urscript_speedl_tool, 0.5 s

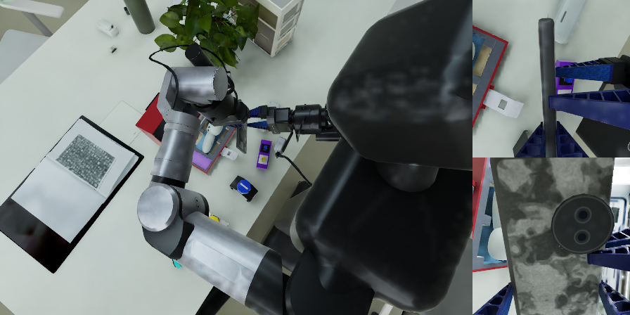R 26 752 335, -94 33 4, -33 -94 0, 75. L 5 723 308, 34 93 11, 94 -34 -4, 11. Camera 918, 0 96 27, 100 0 0

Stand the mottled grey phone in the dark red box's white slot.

speedl(in_tool([-0.001, 0.001, 0.000, 0.00, 0.00, 0.00]), a=5) # right
rq_move(23) # right
speedl(in_tool([0.000, 0.002, 0.000, 0.01, 0.00, 0.00]), a=5) # left
rq_move(255) # left
